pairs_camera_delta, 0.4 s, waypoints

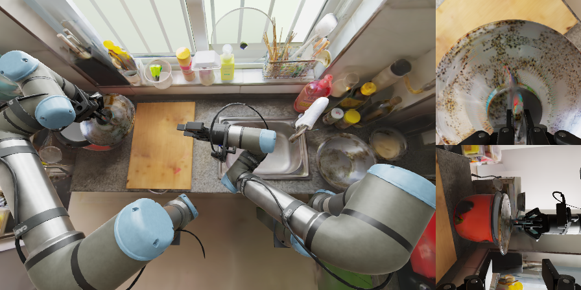R -127 -54 676, -96 -13 23, -19 -27 -94, 60. L -470 -119 744, 4 25 97, -68 72 -16, 13. Camera 998, -4 -24 -97

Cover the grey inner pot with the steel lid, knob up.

R: position x=+0 y=+0 z=+0 rotation rx=+0.0 ry=+0.0 rz=+0.1 grip=+1 | L: position x=-166 y=-24 z=+58 rotation rx=-0.7 ry=-5.5 rz=-21.4 grip=-13
